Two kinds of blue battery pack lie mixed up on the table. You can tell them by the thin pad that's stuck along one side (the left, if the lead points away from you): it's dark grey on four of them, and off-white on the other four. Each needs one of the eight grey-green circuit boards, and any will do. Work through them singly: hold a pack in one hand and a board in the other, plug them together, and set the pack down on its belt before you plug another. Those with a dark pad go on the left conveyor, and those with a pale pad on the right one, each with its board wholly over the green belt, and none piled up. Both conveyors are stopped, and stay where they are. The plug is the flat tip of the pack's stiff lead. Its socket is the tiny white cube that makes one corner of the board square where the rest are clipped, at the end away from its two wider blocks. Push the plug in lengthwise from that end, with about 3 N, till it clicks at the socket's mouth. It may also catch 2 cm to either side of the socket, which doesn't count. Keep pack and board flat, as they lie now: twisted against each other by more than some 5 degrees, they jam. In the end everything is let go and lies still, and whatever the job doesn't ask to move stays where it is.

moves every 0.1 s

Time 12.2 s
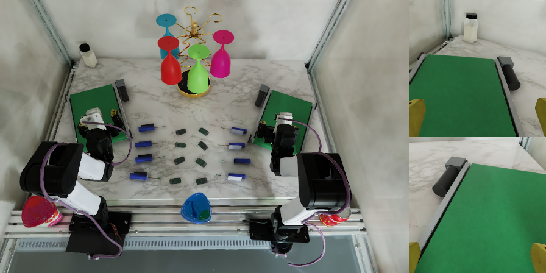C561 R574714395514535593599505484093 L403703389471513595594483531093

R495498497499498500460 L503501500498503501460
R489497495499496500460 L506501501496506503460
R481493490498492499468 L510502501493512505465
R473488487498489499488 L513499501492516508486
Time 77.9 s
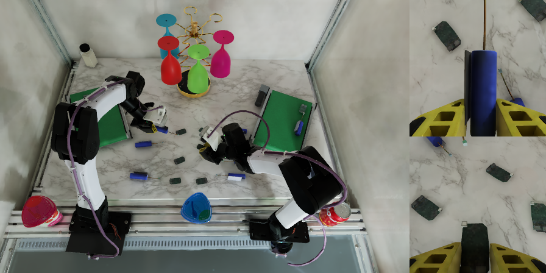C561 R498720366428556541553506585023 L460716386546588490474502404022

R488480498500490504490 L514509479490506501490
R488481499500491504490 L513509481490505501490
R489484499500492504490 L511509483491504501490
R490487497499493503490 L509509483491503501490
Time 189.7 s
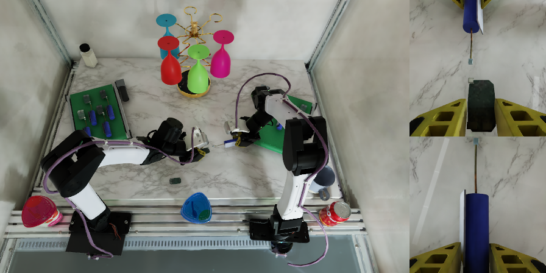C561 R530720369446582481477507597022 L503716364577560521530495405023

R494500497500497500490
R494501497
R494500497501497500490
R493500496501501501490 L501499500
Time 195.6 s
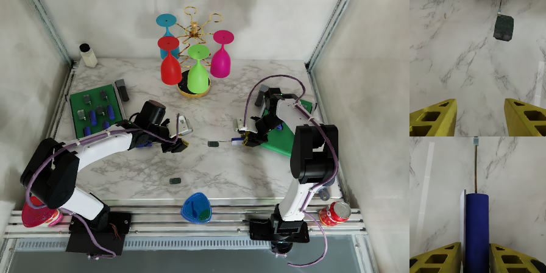C561 R537717369443582494496505600022 L485707371568570521531498405040

R514497503498520500490 L446518494492509522500
R514498503498521500490 L445521492490509523500
R511498504498517500490 L455522488489508519500
R511497506499517500490 L454524486489508520500
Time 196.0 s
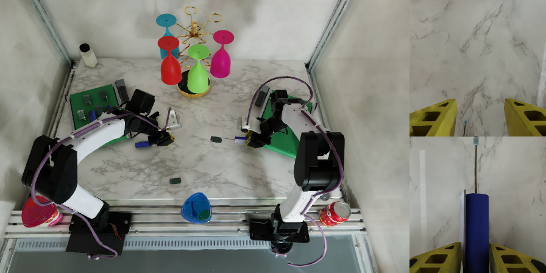C561 R540715370442582502512506599022 L474708375559579517527501404040

R512498506499518500490 L450524487489507521500
R514498504499520500490 L444522492489507522500
R512498505499516500490 L452519490490506519500
R514497507499519499490 L453523487489506519500
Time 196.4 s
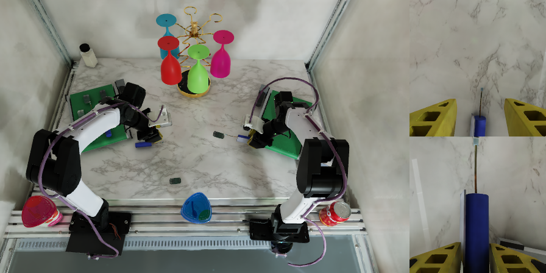C561 R542714370443581509526507596022 L462710379549586515524503403040

R516497507499522499490 L452526485488507519500
R516498506499521499490 L457525485488505517500
R519497507500523498490 L461526485489504514500
R521497508500526498490 L468527482490505512500
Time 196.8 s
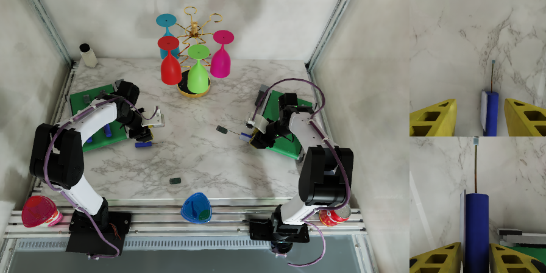C561 R544712370444581518542509590022 L453715381540591512521503402040

R525498508499530497490 L473525482490504510500
R527497509499532497490 L476524481490503509500
R529499512500533497490 L481520479490502507500
R531502512500533497490 L485517477490502506500
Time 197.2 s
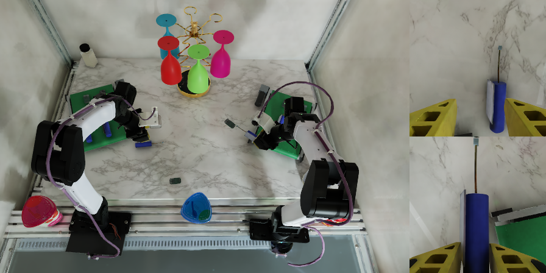C561 R549710370450581530564511576022 L450718382537592511519504402040

R533504513500533497490 L487516476489502506500
R534504514500533496490 L487516476489502506500
R534503515501534496490 L487516476489501506500
R534502515501534496490 L487515476489501506500
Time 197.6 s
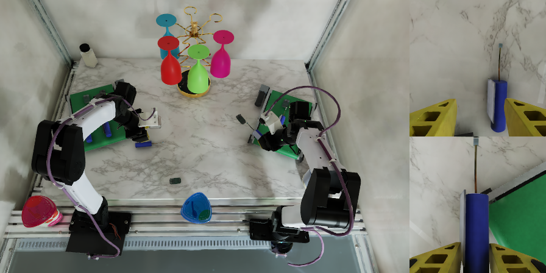C561 R555711372460582540582513555022 L449719382536593511518504402040

R536502515502534496490 L489514477490501505500
R537501515502535496490 L491511478490501504500
R538501515503535495490 L494508482492500503500
R538500515503535495490 L497503489495500501500
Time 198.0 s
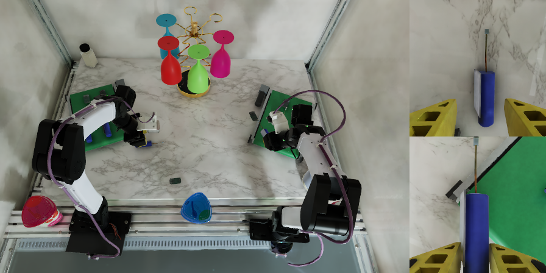C561 R561712373471584547593514533022 L447722379533594505518499402040

R538500515503535495490 L499501493
R539499515503535495490 L500500497
R540499514503536495490
R540499514504536495490
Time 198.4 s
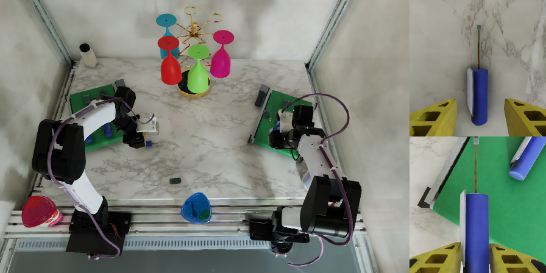C561 R569713375487585551599513502022 L447722377532595502518496402040

R541498513504536494490
R541498513504536494490 L501499501
R540499513504534494490
R539501512504532494490 L501499501
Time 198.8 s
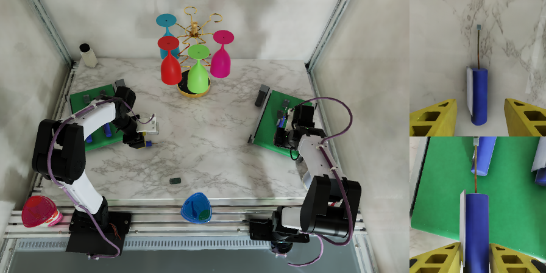C561 R576714376501586551596513476022 L446723377532595502518496402040

R534509512504526494490 L501498501
R530515512503521493490 L501498501
R526519511502516494490 L501499501
R523518510502512494490 L501499501
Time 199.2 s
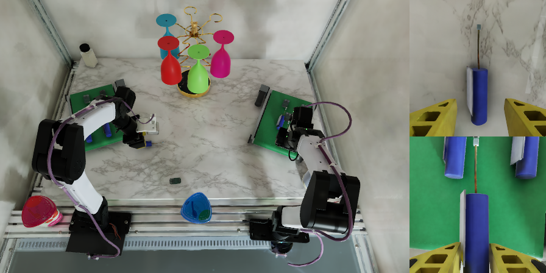C561 R580718377508586550592513463022 L446723377532595502518496402040

R521514511504510493490 L501499501
R520512511504508493490 L501498501
R519511511504508493490 L501498501
R519508511503507493490 L501499501
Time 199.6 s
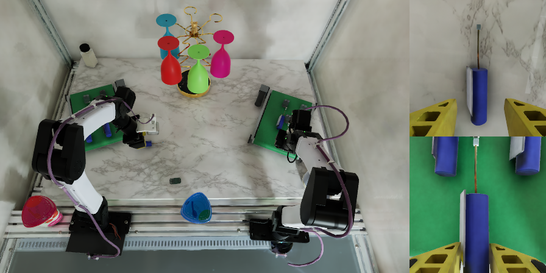C561 R581721377509586550591513461022 L446723377532595502518496402040

R519508510503507493490 L501499501
R518509510503507493490 L501499501
R518510509503507493490 L501499501
R518508508502507494490
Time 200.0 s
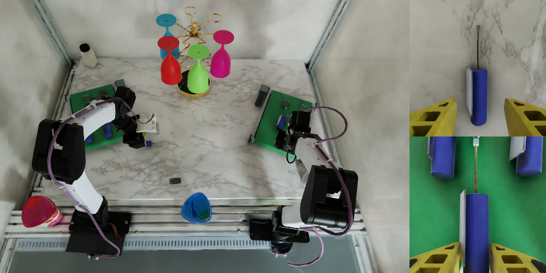C561 R581722378510585551591513461022 L447723377533594502518496402040

R517506508502507494490
R517505507501506494490
R517505507501506494490
R517505507501506494490
R517505507501506494490
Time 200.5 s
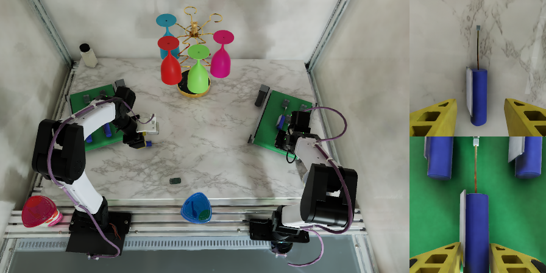C561 R581723378511585551591512460022 L447723377533594502518496402040

R515503506501506494490
R512499505502505495490
R508497504503503497490
R504498502
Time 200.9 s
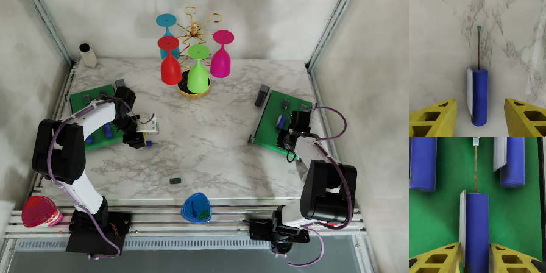C561 R585724380517584552589509456022 L447723377533594502518496402040

hold
hold
R499501499
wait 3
R499500500500500500514 L498505503501501500500
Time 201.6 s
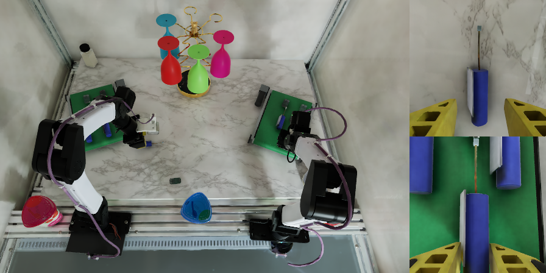C561 R586724379518584552589508456022 L447723377533594502518496402040

R499500500500500500513 L496511507503502500500
R499499500500500500512 L494518507
L492522507
R499490499 L494524505500501500500
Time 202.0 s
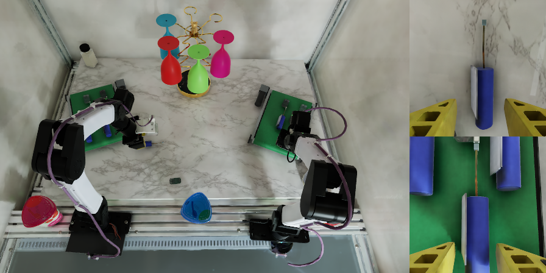C561 R586724380518583552589509456034 L445725378533594505517499402040

R499480499 L496526503
R499465499 L498525501497501501500
R499450501 L498522499
R499449501 L498518499
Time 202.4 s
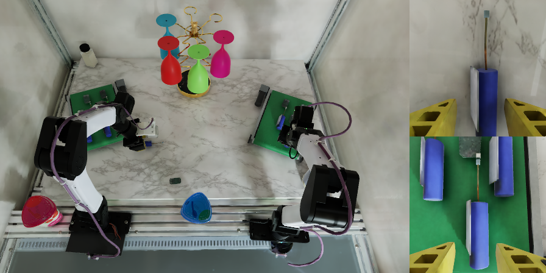C561 R586718380518583552589509456034 L445730378533594504517499402040

R499467497 L497519495496501501500
R498486491496499501500 L496520492494501502500
R498496490495499501500 L496522490492501502500
R498495494497499500500 L495522489492500502500
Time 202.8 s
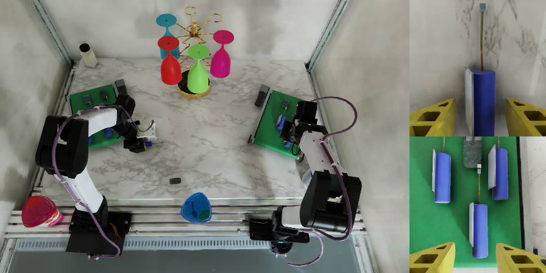C561 R586711380518583553589509455034 L445733377533594503517497402040

R499493497 L496519491493500502460
R499492498 L496515493494501502460
R499491500 L496512494495501502479
R499492501 L497508497497501501479
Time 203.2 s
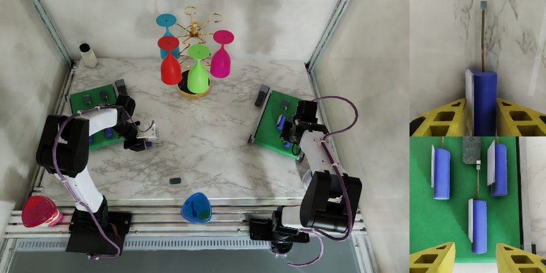C561 R586711379518584551589508455034 L445733377533594502517496402022

R500494501 L498494500498501501479
R499498500 L498480503500501501490
L498466503
L498452504
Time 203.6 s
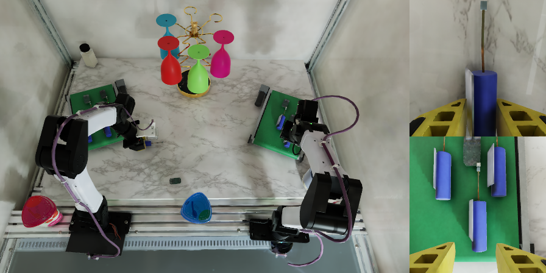C561 R586709379518584552589509455034 L445729377533594502517496402022

L499451504
L508467499499496501490
L518485493496491501490
L530496492496485501490
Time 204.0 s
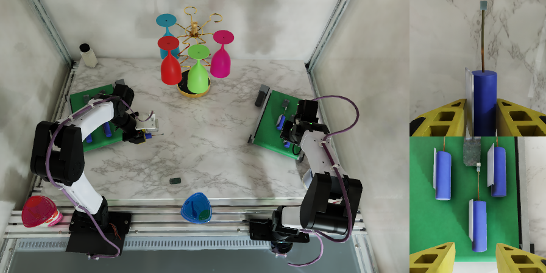C561 R586709379518584552589509455034 L448720378534594505521498402022

L540499494497481501490
L533499498499481502490
L532500503500477502490
L533500507502475502490
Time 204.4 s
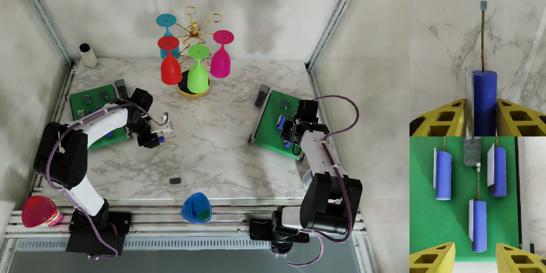C561 R586709379518584552589508456034 L460720374532594506535494406022

L529501507502478502490
L533501507502477501490
L534503509502475502490
L531503510503477502490
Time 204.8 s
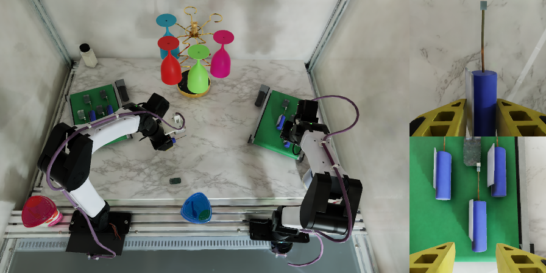C561 R586709379518584552589508456034 L469720372531595510549494413022

L536504511503477502490
L539503515504474501490
L537500518505477501490
L541499518505476500490
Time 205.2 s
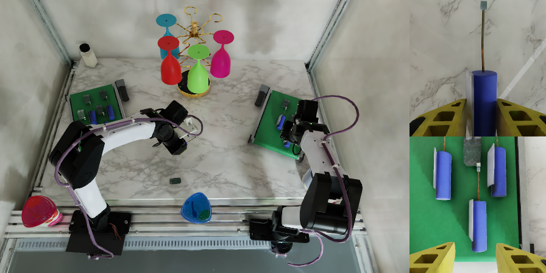C561 R586709379518584552589508456034 L480722369527595513563493423022

L542498518505475500490
L537499518505477500490
L539500514505477501490
L540501513505475501490
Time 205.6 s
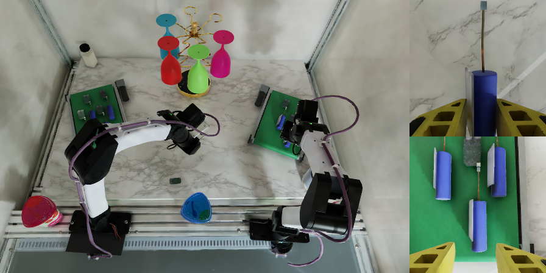C561 R586709379518584552589508456034 L492722370524595519577494437022

L536502513505478502490
L535504509503477502490
L534505508503475504490
L530505509503477504490
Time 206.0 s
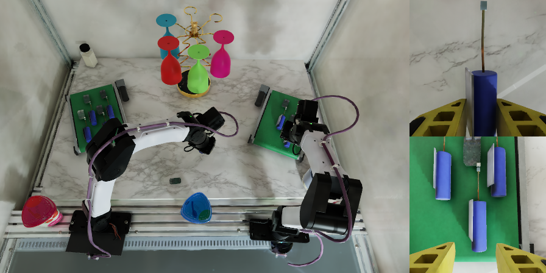C561 R586709379518584552589508456034 L503722370521595524586493450022

L529507507503478504490
L524510505503479505490
L522511507503479505490
L515511506503483505490
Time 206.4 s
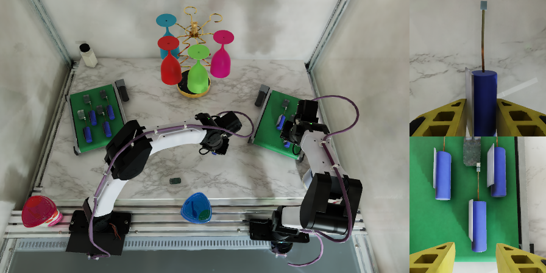C561 R586709379518584552589508456034 L515724370517595527594493467022

L507514506503486505490
L501516507504489505490
L500518508504491505490
L501518508504493505490
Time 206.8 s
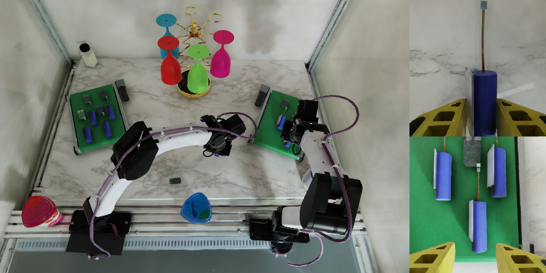C561 R586709379518584552589508456034 L516727369514595527597493475022

L502517507504494504490
L502513507505495504490
L503511508505496504490
L503513508506496503490
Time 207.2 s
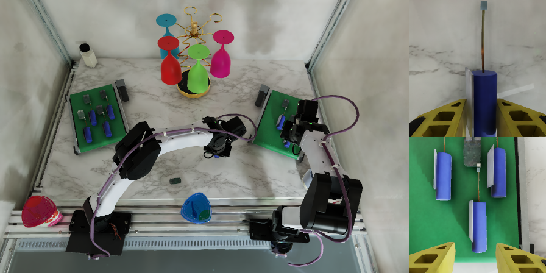C561 R586709379518584552589508456034 L516729369512596526598494479022

L503516508505496503490
L503513508506496503490
L503513508505497503490
L502512508505498504490
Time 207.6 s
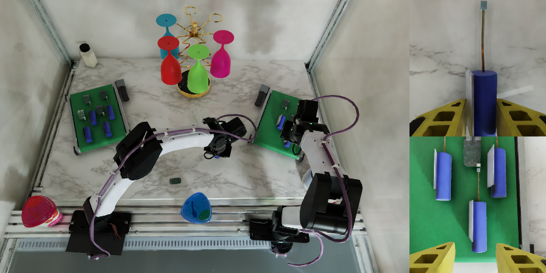C561 R586709379518584552589508456034 L516730369511596527598494480022

L502512508505498504490
L502511508505498503490
L502509508505498503490
L503506508505498502490
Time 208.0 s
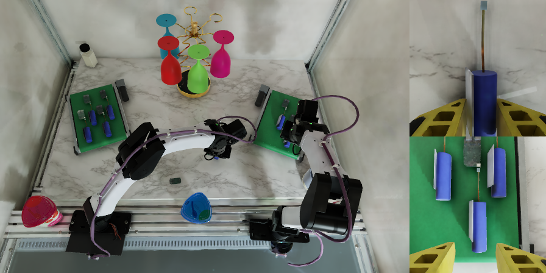C561 R586709379518584552589508456034 L515733369508596528598497481022

L504501507504499501490
L503499505503499500490
L501499503
hold
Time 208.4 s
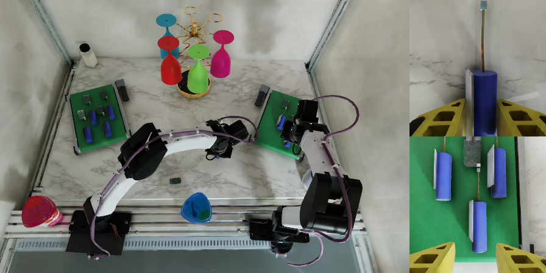C561 R586709379518584552589508456034 L516733371507595531598498482022

hold
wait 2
L500499500500500500514
L500499500500500500513
L500499500500500500511
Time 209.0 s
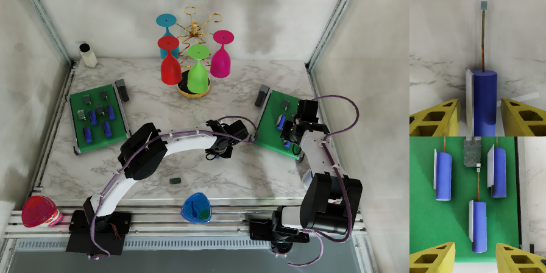C561 R586709379518584552589508456034 L516733371507595532598498482034

hold
L500486500
L500474500
L499461499
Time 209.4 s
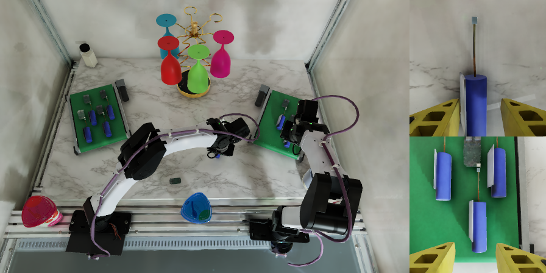C561 R586709379518584552589508456034 L518730372510594533598496482034

L494455496
L490450494498500503500
L488460492498501504500
L482473488499504502508
